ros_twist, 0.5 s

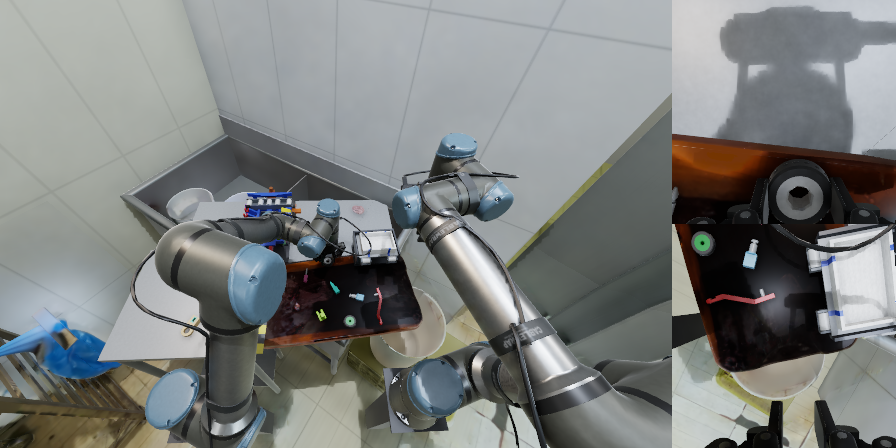R 378 -337 318, 0 0 -100, 99 -11 0, 24. L 478 -56 20, 0 1 -100, 26 -97 -1, 43. Camera -92 -51 951, 63 -4 -77, -4 -100 2

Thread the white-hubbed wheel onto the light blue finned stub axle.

right_twist: {linear: {x: 0.000, y: 0.000, z: 0.000}, angular: {x: 0.00, y: 0.00, z: 0.00}}
right_gripper: {position: 0.024}
left_twist: {linear: {x: -0.001, y: 0.000, z: -0.001}, angular: {x: 0.00, y: 0.00, z: 0.00}}
left_gripper: {position: 0.009}
